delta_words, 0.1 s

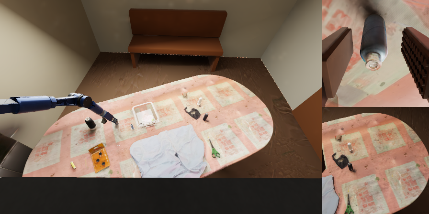R 508 228 301, -1 63 78, 100 -1 1, 75. L -349 867 543, 12 96 25, -88 -1 47, 39. Base. Camera 929, 0 79 61, 100 1 0

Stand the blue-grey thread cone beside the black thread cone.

R right 0 L right 6 down 15 away 9 tipaway 0 close 6 B500500500
